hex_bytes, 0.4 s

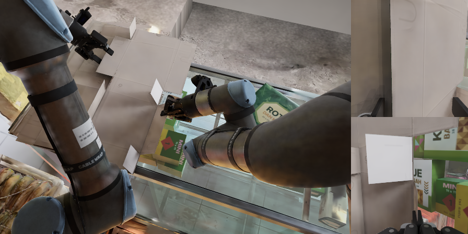R -41 775 481, -72 66 20, 64 75 -18, 2. L -265 758 719, 68 71 -18, 68 -71 -19, 87. Camera 811, 0 86 52, 100 0 0

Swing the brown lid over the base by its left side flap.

800800800800800800FF97FE8AE7BE80080080000E
